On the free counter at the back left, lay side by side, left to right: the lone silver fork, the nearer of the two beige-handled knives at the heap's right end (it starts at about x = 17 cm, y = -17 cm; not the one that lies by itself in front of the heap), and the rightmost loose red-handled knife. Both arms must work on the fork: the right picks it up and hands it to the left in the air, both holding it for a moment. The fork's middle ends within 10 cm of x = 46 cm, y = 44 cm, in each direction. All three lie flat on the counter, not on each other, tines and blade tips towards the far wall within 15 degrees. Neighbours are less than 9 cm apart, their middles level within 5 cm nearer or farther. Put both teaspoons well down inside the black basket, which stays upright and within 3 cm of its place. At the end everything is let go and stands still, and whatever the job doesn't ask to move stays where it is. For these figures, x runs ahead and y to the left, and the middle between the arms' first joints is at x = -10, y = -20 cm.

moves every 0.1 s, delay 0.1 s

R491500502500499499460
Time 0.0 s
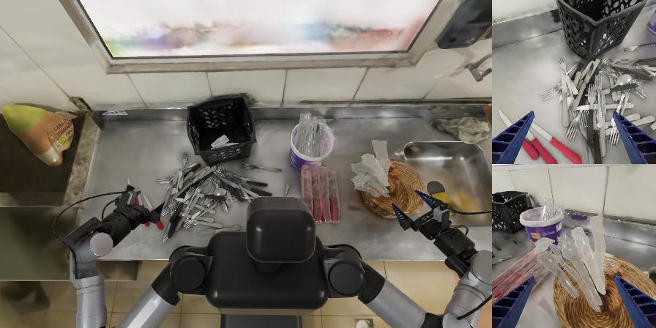C567 R636748320455526585589501546104e618709218 L406749321534558574591499459104e403709209

R482500504500498499460
R464501508500497498460
R452502511500496497462
R440501512501494496475
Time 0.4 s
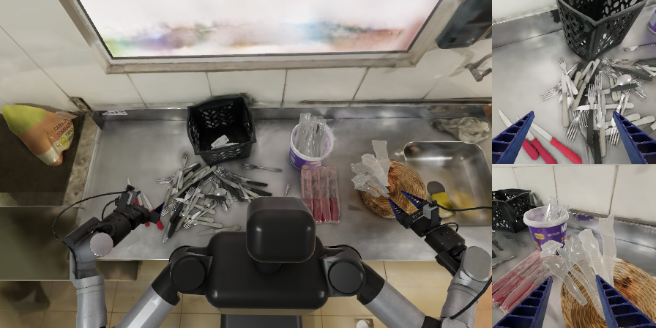C567 R626749323454528584588499548050e616709215 L406749321534558574591499459104e403709209

R436502513501494496490
R434504513500493496500
R434507512500493496500
R435514512499493496500
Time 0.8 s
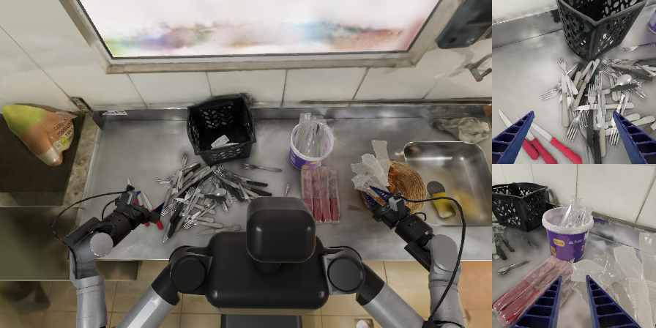C567 R601750329449530581583492555033e614706213 L406749321534558574591499459104e403709209

R436519511498494496500
R437522510498494497500
R437525509497494497500
R440529509496494497500
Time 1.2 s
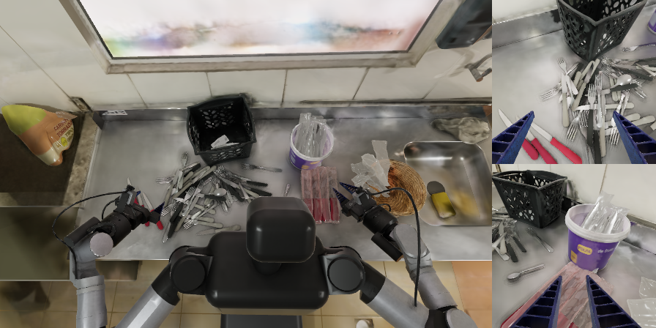C567 R576758335446536576578488561033e620704221 L406749321534558574591499459104e403709209

R442532508495495498500
R452529506494495498500
R459525503493494498500
R474520504493496497500
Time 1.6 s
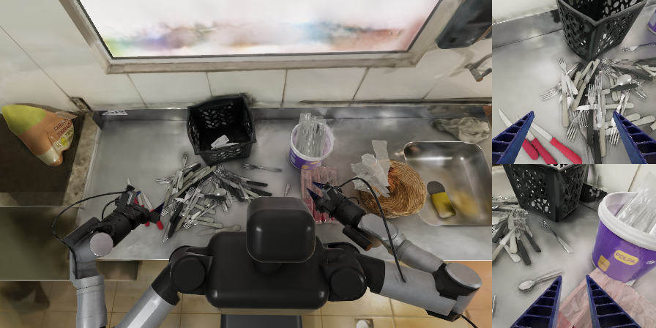C567 R555771339442543569573490567033e629702245 L406749321534558574591499459104e403709209

R484515504493497496500
R489512503493497497500
R492510502493497497500
R490508498493497497500
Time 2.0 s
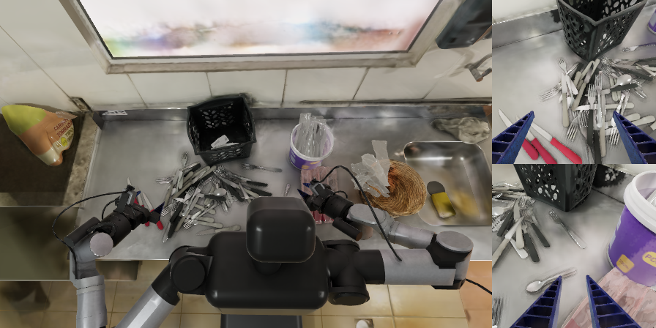C567 R548777340441553561570496571033e630698263 L406749321534558574591499459104e403709209

R488506496493496497500
R489505494492496496500
R493504495493497494500
R494501494492498492500
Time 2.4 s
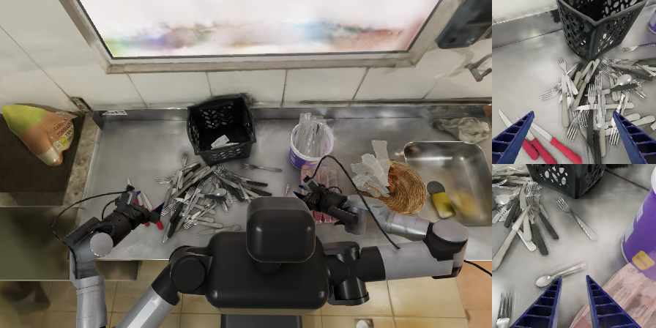C567 R544781338442563551566500575033e629697271 L406749321534558574591499459104e403709209

R493500493490498491500
R491497488488496489500
R491496483485495487500
R492492481485495484500
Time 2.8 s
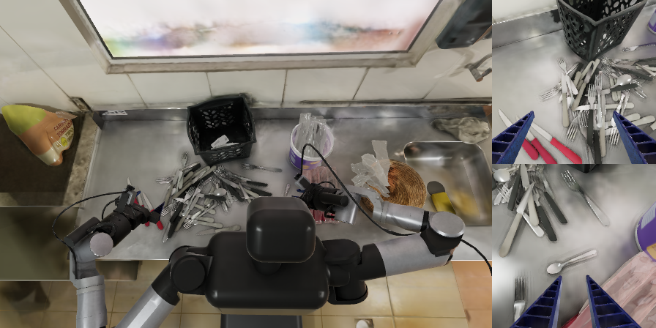C567 R542782332452580535564505576033e626698279 L406749321534558574591499459104e403709209

R494491482485497481500
R494492478485497479500
R494494474485497478500
R495500470486497477500
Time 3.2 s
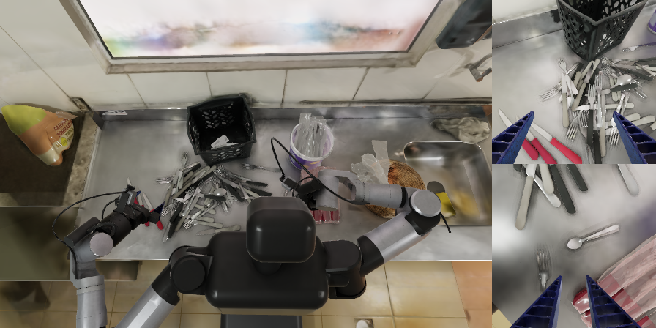C567 R540780322477597511563506578033e615704300 L406749321534558574591499459104e403709209

R496505469486497477500
R497515470487498478500
R498524473489499479500
R500524478491499484500e457504518
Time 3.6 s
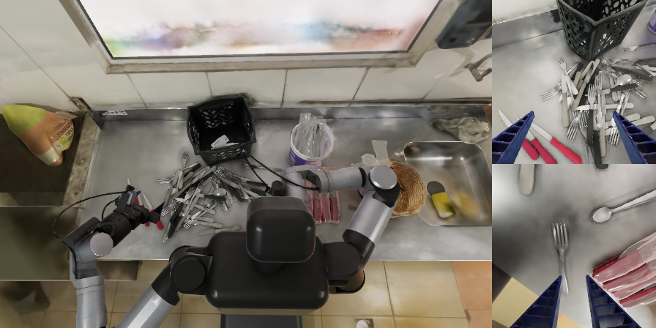C567 R538784309509599491562502579033e593710319 L406749321534558574591499459104e403709209

R501520485494499490500e471496511
R502510495498500495500
R501503498
hold
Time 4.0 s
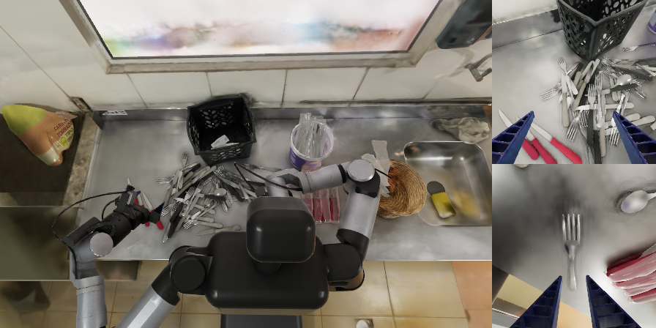C567 R538790303522596483561500579033e582711324 L406749321534558574591499459104e403709209

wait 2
R503509497
R506517492
R508521489
R507522492e501505499
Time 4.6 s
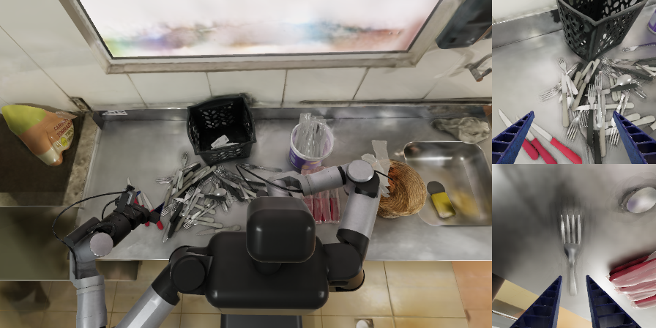C567 R540795302522596484561499579033e583713323 L406749321534558574591499459104e403709209

R505517494e500501500
R505512497
R502506499500500500467
R501502498500500500467
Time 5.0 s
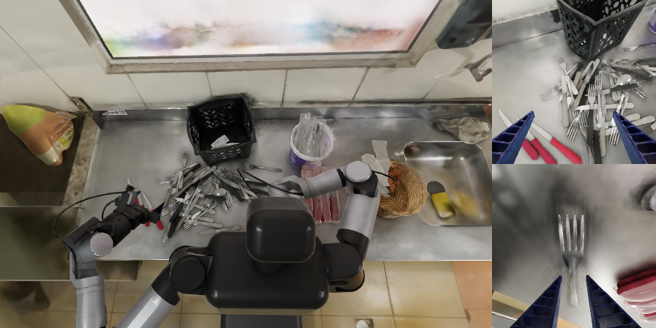C567 R541801300522596484561500579026e583715323 L406749321534558574591499459104e403709209

R500500499500500500482
R500500499500500500495
R500501499500500500495
R500501499500500500495
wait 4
R499490500499501500495
R499480501499502500495
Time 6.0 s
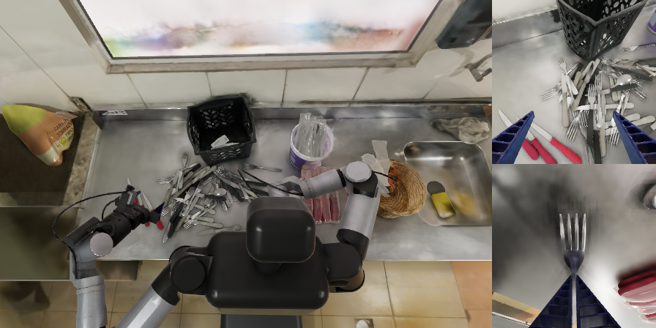C567 R542801299522596483562500579007e583714323 L406749321534558574591499459104e403709209

R493475512501512500495
R488474518501521500495
R484481524502527500495 Le500509501
R483487525502529500495 Le500510501
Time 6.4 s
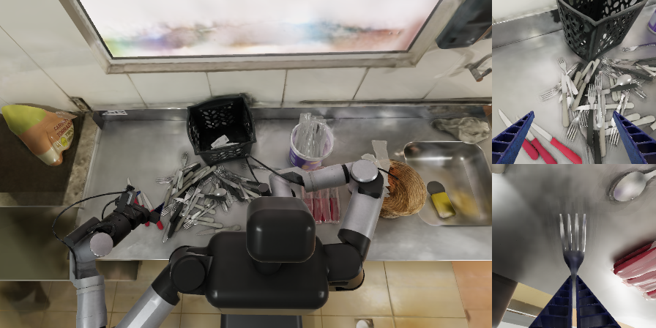C567 R538792303518596478577500564007e585710323 L406750321534558574591499459104e403709209

R483490524501529501495 L510503503500501500460
R483490525501530501495 L518509504499501500460
R483491524500530500495 L536518506499505499460
R483491523500530500495 L549524508500508499462
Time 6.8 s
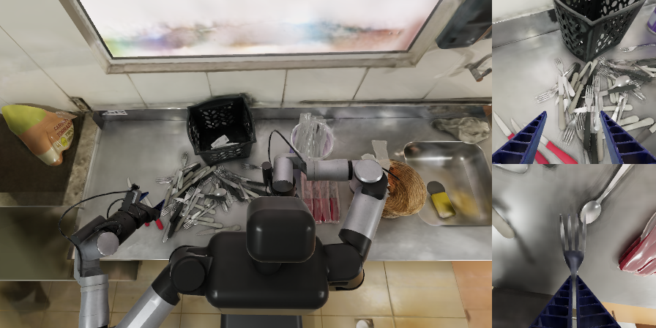C567 R532788312508596473597499525007e586708322 L411752323535558574591499458065e402711210

R483491521501530500495 L559528511500513498474
R482491521501529500495 L563530512500516498489
R482492520501529501495 L564529512500519498500
R482492519501529501495 L565527511499521498500
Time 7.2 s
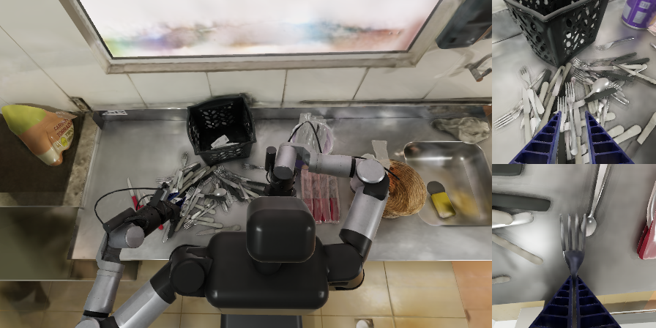C567 R525785320496596472598499481007e587707322 L434764327549557566581498442032e395711219

R482493517500529500495 L563523511498524501500
R481493516500529500495e503503499 L562521511497526503500
R481493516501529501495e504504499 L551513508496522505500
R480494514501529501495 L541506503496518507500
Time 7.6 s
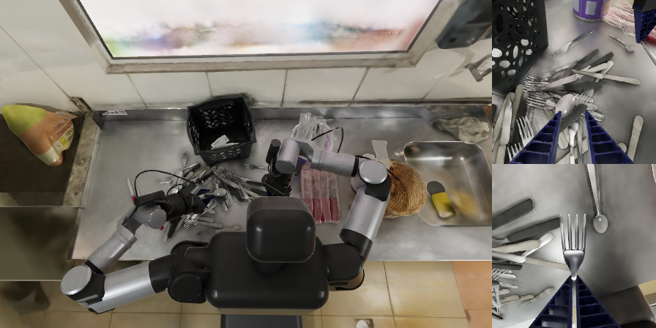C567 R517782326485596477580499440007e588706322 L461773331567560544557496418032e384707247

R481494513500528500495 L529499500498515509500
R481494513501528500495 L518496499499512510500
R483495512501526500495 L521493497499513510500
R484495510500524501495 L527490496500514511500
